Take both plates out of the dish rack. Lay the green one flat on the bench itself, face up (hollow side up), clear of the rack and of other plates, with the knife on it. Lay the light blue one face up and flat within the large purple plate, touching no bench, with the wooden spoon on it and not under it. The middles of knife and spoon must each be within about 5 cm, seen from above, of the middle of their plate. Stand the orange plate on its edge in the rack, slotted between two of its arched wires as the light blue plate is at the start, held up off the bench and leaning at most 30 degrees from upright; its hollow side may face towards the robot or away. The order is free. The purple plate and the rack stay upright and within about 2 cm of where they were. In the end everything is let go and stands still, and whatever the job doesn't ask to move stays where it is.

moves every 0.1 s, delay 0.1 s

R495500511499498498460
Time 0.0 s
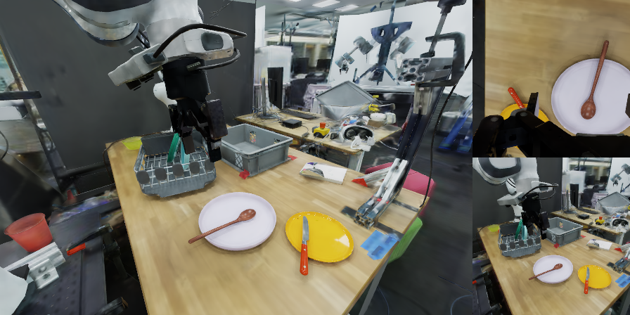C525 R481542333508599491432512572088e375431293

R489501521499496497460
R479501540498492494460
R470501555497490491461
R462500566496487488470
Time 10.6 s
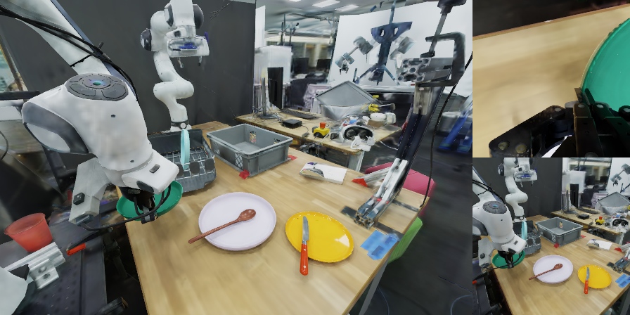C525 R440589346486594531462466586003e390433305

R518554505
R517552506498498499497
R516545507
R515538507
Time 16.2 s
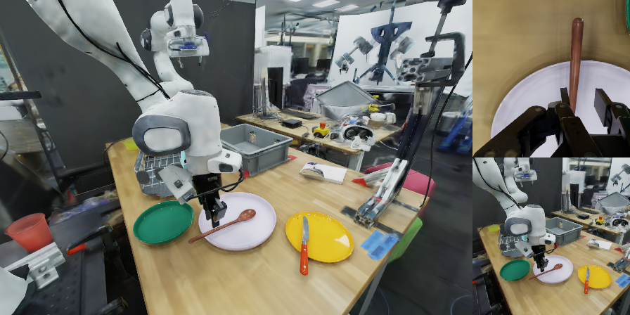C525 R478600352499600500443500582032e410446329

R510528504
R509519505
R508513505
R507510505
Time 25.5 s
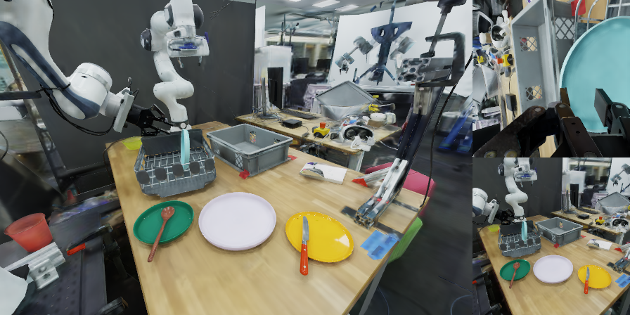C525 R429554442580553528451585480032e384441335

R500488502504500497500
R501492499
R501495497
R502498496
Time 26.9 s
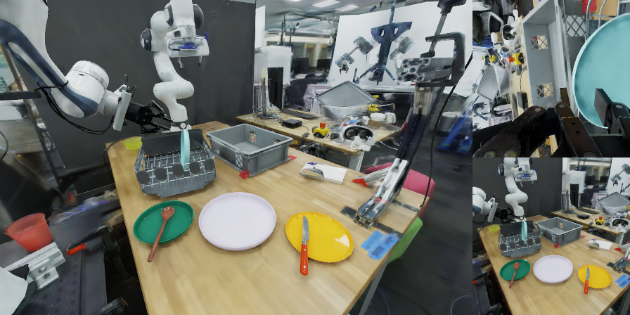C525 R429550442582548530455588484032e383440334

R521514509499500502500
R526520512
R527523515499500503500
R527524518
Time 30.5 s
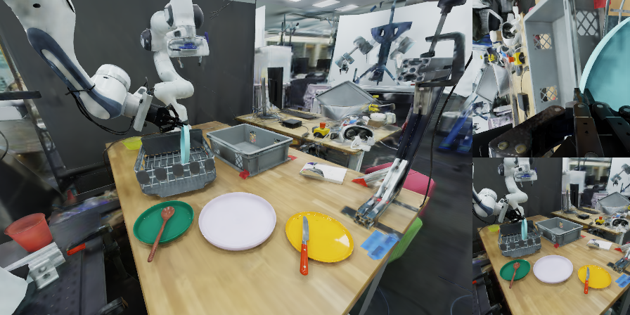C525 R443551448582549530454587484003e389443338

R511472471502511519497
R511489458504515526497
R511500451505516529497
R510504448505517531497
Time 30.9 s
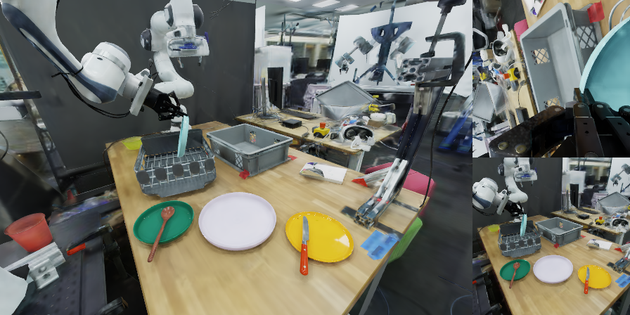C525 R448542439574564521436576494003e387437327

R510504449506518532497
R509503450507518531497
R509501452507518531497
R509501452508518531497
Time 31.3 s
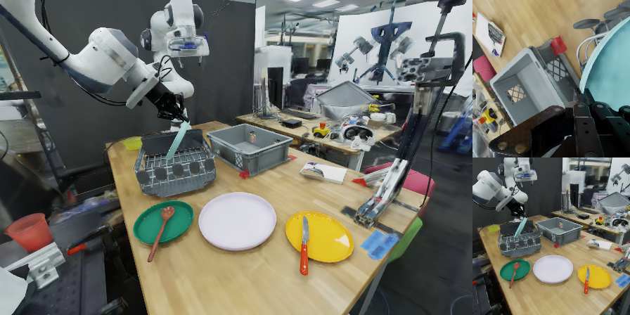C525 R452544424557582512418556510003e386434318

R509500453508518530497
R511501453508517530497
R513502453509517530497
R522509449508518529497
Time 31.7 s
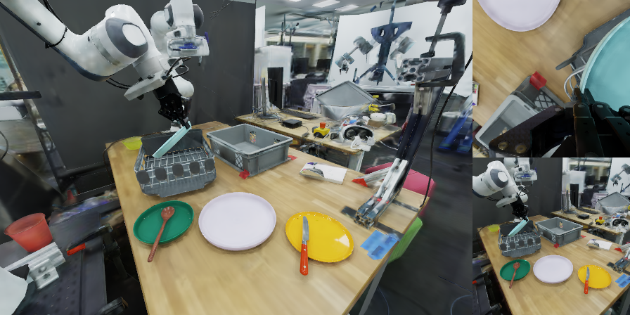C525 R455546409530595509408526530003e384432311

R530516445508518529497
R539525446507516526497
R546533449506514523497
R552541456505510518497
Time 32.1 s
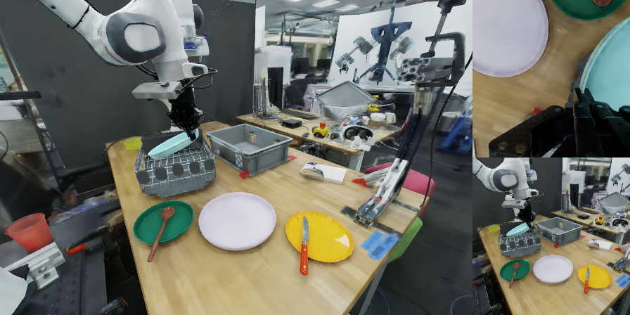C525 R464551390505599512412498547003e387432307

R557547463504508515497
R561550469503507512497
R565551471503506511497
R568552471503506511497
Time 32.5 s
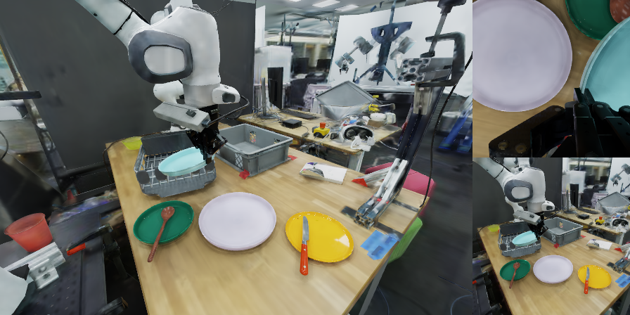C525 R477564373492598516418484555003e397435312

R570553470503506510497
R570552471503506510497
R568551473503505509497
R560551479503504508497
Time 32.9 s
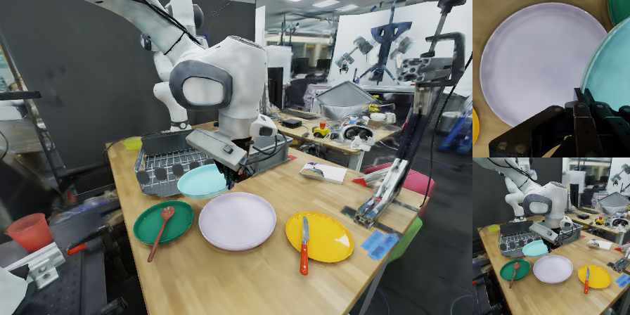C525 R493578360483597517423476559003e413443318

R553551485503504507497
R542552493503503505497
R533552499503502504497
R524550505503502503497
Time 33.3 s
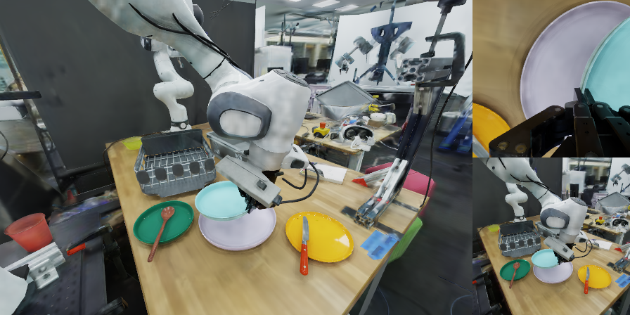C525 R505591352478596518427472562003e427454321

R519548508503501502497
R517540509503501500497
R516534509503501499497
R516523508503502499497
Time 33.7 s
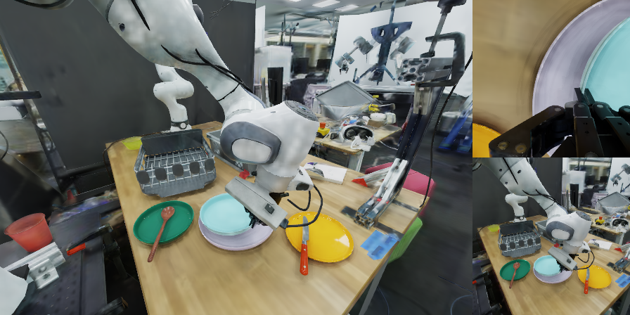C525 R506604351475595518428469562003e434462323

R515514507503502499497
R515508506503502499497
R514506506503502498497
R513506506503502499497
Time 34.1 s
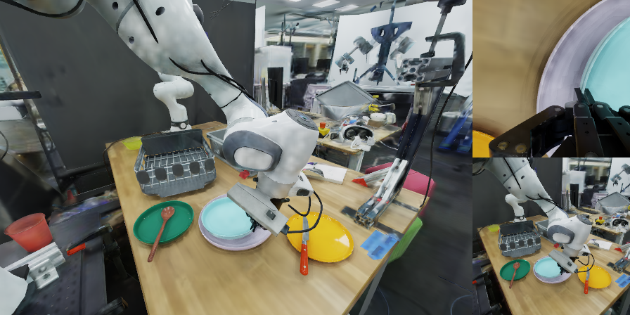C525 R507607352475595518428469562003e437465323

R512506506503502499497
R510506504503501499497
R507506502
R504504501
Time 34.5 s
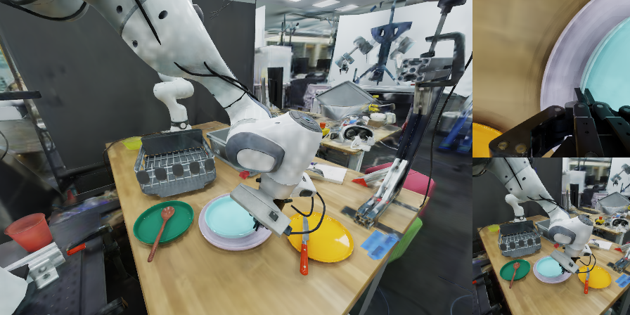C525 R509607353476595521428468562003e437466323

R502502501
hold
R499498501
R499498500
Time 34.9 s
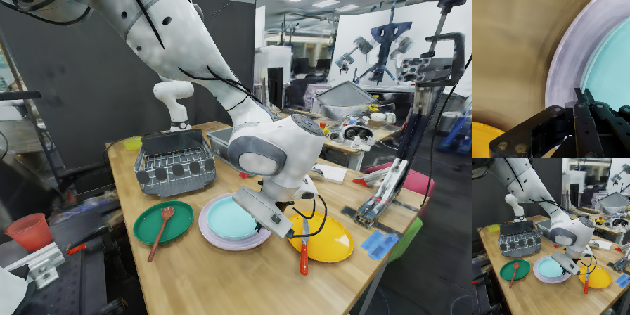C525 R510609353476595522428468562003e438467323

R499499499
R499499499
R498499499
R498499499
R498499499
R498499499
R498498499499500500514
R499498499499500500512
R501488497499500500511
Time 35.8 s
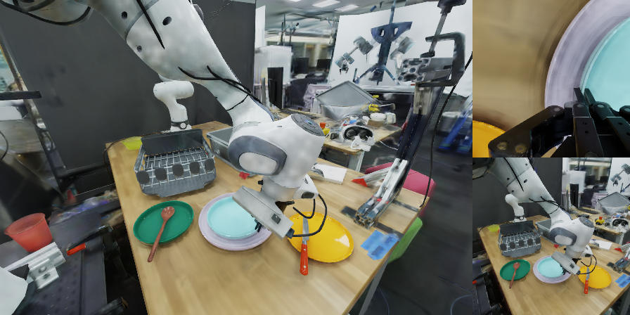C525 R510609354476595522428468562008e438467323

R504477494
R490466491499496498500
R474458487498491497500
R445464485496483495500
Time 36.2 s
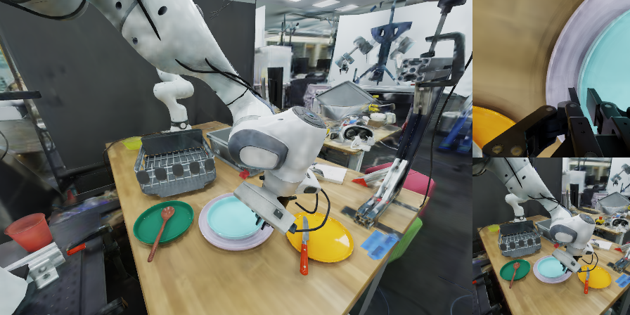C525 R512604353478595522427469561015e436464322

R424472485495477493500
R409480486494474491500
R402485487494473490500
R401485487494472489500
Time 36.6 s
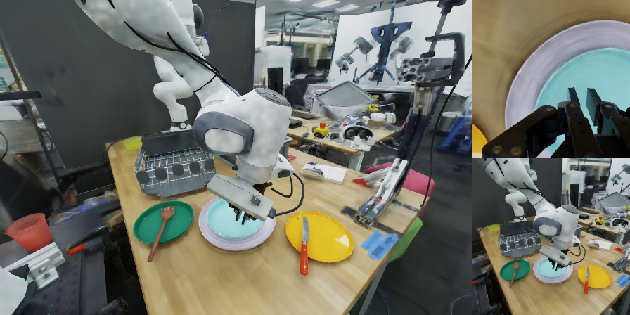C525 R494597351481597515414476546015e425452320

R403484486495472489500
R406482485496472489500
R408481486496472489500
R415481487497473489500
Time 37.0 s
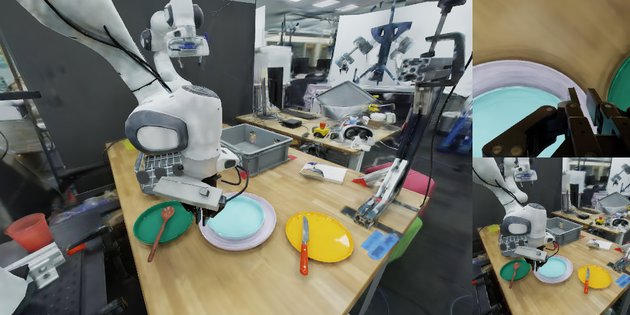C525 R467596349488599506403487522015e409441317

R420481489498475489500
R433483491498480491500
R444484493499484492500
R465487496500490494500
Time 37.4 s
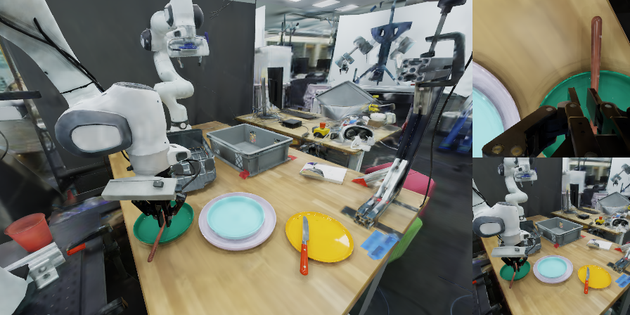C525 R444593346495600500400495497015e395434311

R482489499500495496500
R494491501500499497500
R500493503
R501495503
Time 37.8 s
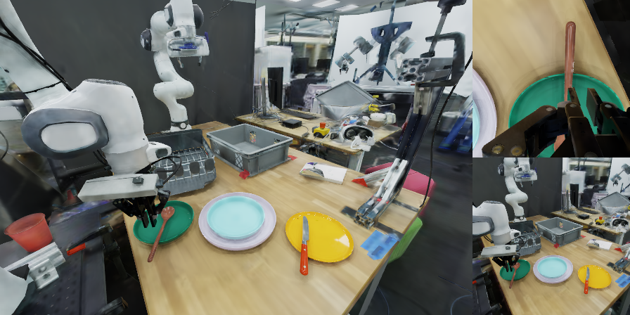C525 R438591344498600500401498490015e388432306

R501496503
R501497503
R500497502
hold
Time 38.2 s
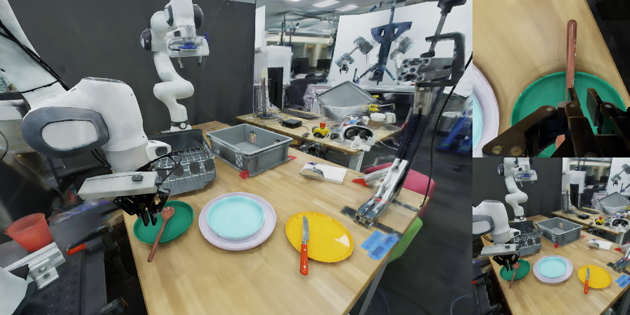C525 R438591345500600500400500491015e387432306

hold
hold
hold
hold
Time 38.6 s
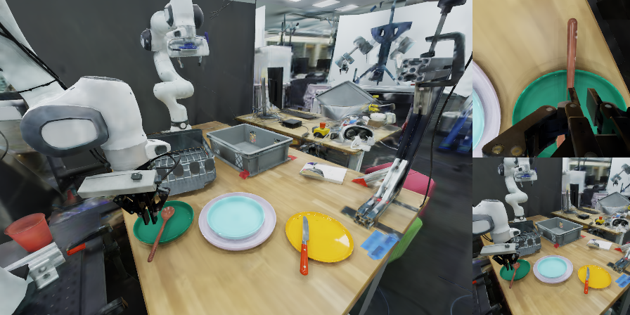C525 R438590345500600500400500491015e387432305

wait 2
R500510503500499501516
R501519506500498501516
R501531509500497501514
R503540511500497501505
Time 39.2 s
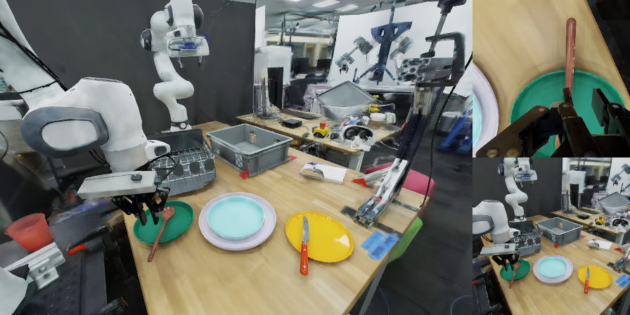C525 R437591346500600500400500490029e388432307

R504544510500497501500
R506546508500497501500
R508541506
R509537503
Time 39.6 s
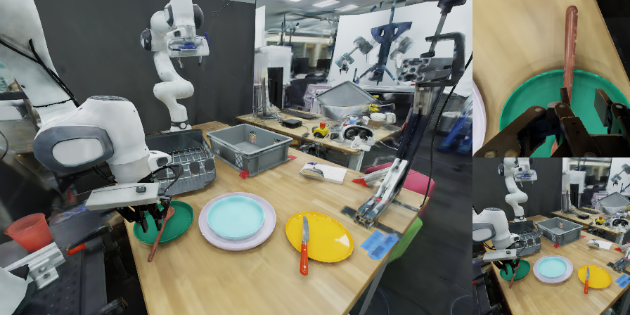C525 R436600348500600500401500488032e397436316

R510527501
R510519500
R509512500
R508508501
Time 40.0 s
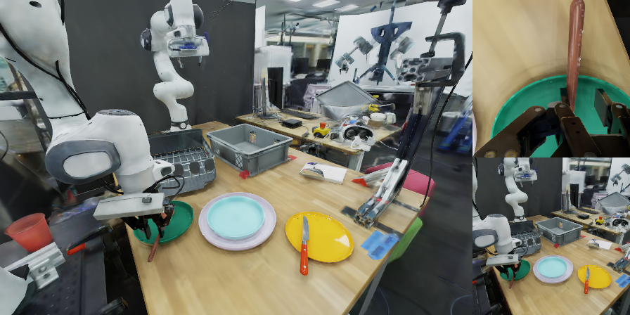C525 R436606348499600500401499488032e405440321

R508506500
R508506500
R506506499
R504506499
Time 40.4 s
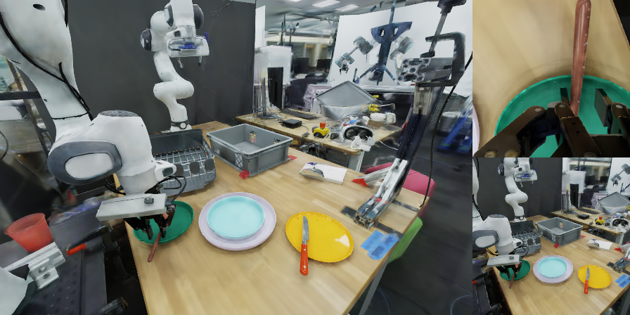C525 R438607349500600500401500488032e406441322

R502504500
R501502500
hold
hold
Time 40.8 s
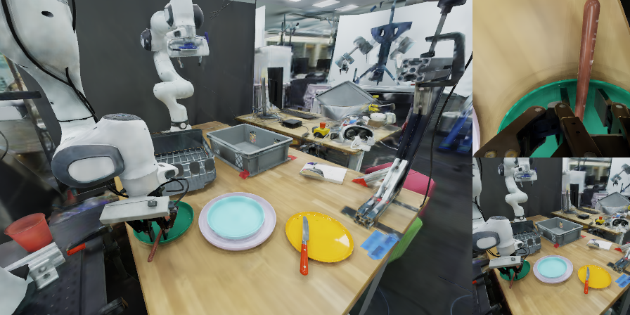C525 R438609348499600500401499487032e408442323

R499498500
R499498500
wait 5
R499498500500500500468
R499498500500500500468
R499497500500500500471
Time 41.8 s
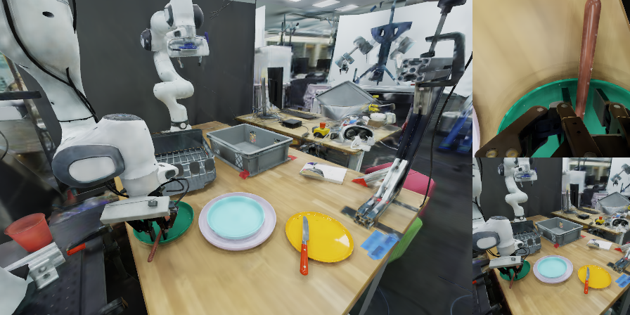C525 R438609349499600500401499487024e408442323

R499497499500500500480
R499487499500500500489
R498478499499500500490
R506463499499502500490
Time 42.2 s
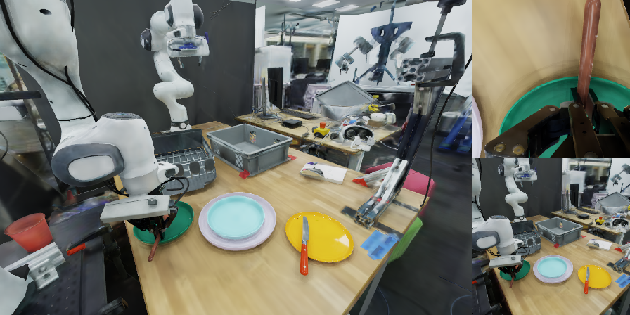C525 R439607349500600501401500487010e406441322

R515451500499504500490
R537458502500510500490
R556470504500515500490
R572486505500518501490
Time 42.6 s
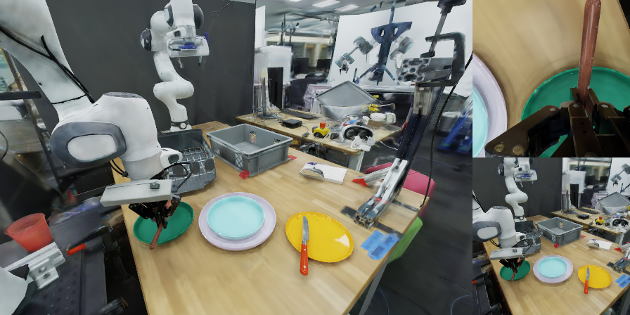C525 R445596349500600501400500492010e398436315

R581499505499519502490
R582507505498520502490
R580513505497519503490
R573517506497518503490
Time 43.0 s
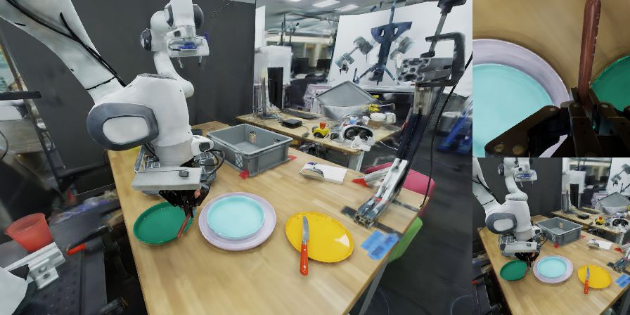C525 R466590351502600503400501509010e401437314

R567519506497517503490
R554527504498514502490
R543535503498511502490
R528543501498508503490
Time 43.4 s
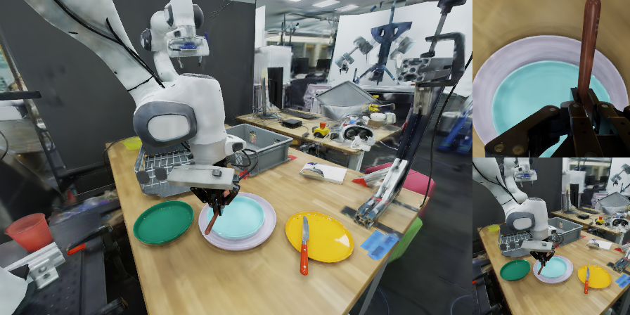C525 R484592352502600503403501522010e411442319

R517548500498505503490
R511545501498504502490
R509540501498503501490
R508529501
